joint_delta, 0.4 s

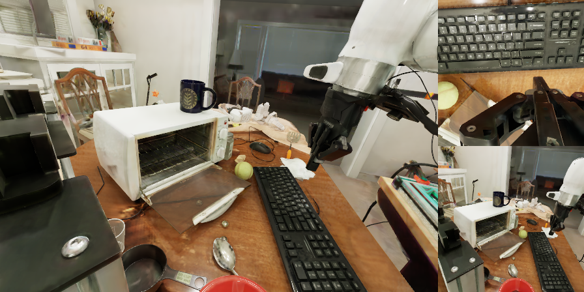R joints 6 -7 0 -162 1 162 -15, 395 43 185, 10 2 -99, -34 94 -2, 0. Camera 483 460 385, 28 -85 -44, -93 -36 10

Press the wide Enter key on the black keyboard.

R509632523508565623439500
